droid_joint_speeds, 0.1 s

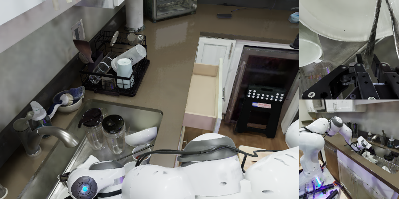R joints 40 74 -46 -89 -1 170 96, 778 -36 -103, 47 -52 -71, 85 49 21, 19. Camera 355 447 764, 18 -75 -64, -97 -24 0

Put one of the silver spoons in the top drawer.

[0.47, -0.34, -0.19, -0.56, 0.01, 0.02, 0.03, 1.00]
